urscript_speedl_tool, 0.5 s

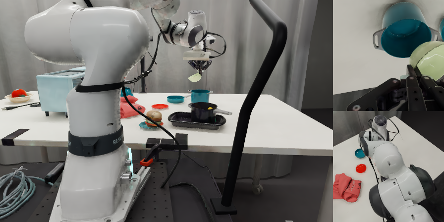R 194 144 1268, 17 87 47, -93 -2 38, 3. Camera 338, 0 28 96, 100 0 0

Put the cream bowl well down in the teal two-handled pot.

speedl(in_tool([0.000, -0.020, 0.036, 0.07, -0.04, 0.02]), a=5)
rq_move(254)
